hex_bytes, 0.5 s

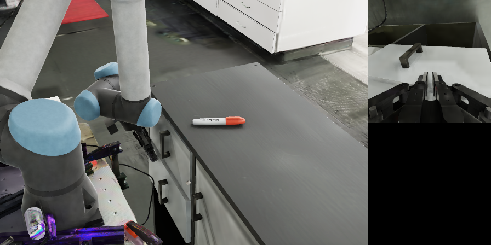R -97 853 1100, 42 89 -19, -27 32 91, 9. Camera 1023, 0 56 83, 100 0 0

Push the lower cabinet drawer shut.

7CF7F481F7F97DC80DE5F
